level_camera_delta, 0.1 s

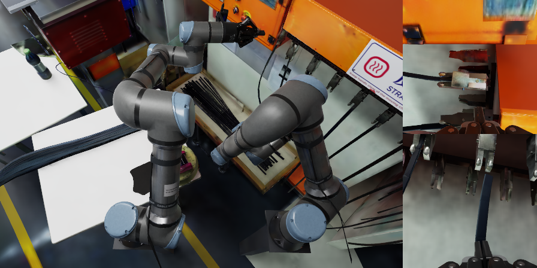R 465 868 579, 77 -38 51, 51 -12 -85, 6. L 239 650 816, 98 14 16, 13 -99 2, 0. Camera 1172, 0 88 48, 100 0 0

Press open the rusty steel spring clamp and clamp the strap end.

R502496500497501498495 L500500500500500500500
